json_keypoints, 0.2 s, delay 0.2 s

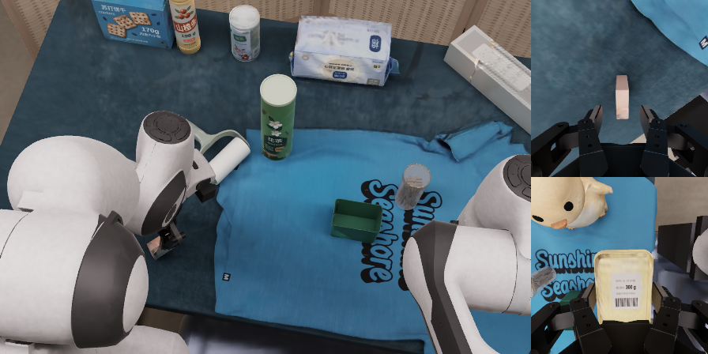R 258 -240 243, 0 0 -100, -100 1 0, 61. L 292 274 90, -14 15 -98, -72 -70 0, 44. Camera -115 0 1237, 43 8 -90, 17 -98 0
{"right": {"points": [258.1, -240.3, 362.7, 298.8, -240.3, 242.7, 217.6, -239.8, 242.6]}, "left": {"points": [309.2, 255.6, 207.5, 269.2, 251.4, 90.0, 315.1, 296.1, 90.2]}}

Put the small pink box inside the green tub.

{"right": {"points": [258.3, -240.2, 362.7, 279.0, -240.2, 242.7, 237.6, -240.0, 242.7]}, "left": {"points": [306.2, 256.9, 189.7, 266.2, 252.8, 72.2, 311.6, 297.7, 72.5]}}
